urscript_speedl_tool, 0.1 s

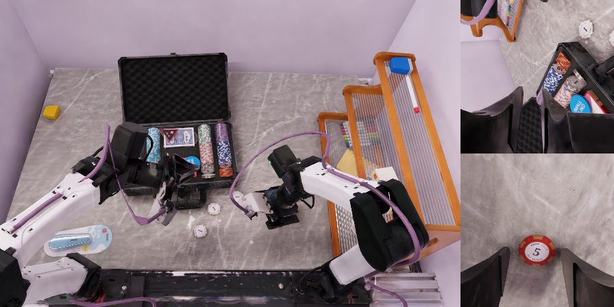R 173 936 365, -34 93 -13, -37 0 93, 54. L -55 759 400, 88 47 4, -43 85 -31, 19. Camera 953, 4 86 52, 100 -5 0

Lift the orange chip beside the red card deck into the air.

speedl(in_tool([0.000, 0.000, 0.000, 0.00, 0.00, 0.00]), a=5) # right
rq_move(102) # right
speedl(in_tool([0.003, 0.014, -0.004, -0.01, 0.02, -0.02]), a=5) # left
rq_move(195) # left
